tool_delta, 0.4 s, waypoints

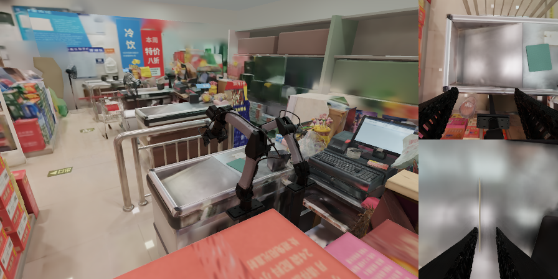R 463 787 1611, 33 93 17, 54 -3 -84, 33. L 18 505 1194, -24 89 40, 86 0 51, 94. Camera 836, 0 37 93, 100 0 0

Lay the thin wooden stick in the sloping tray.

R495488523505501501501
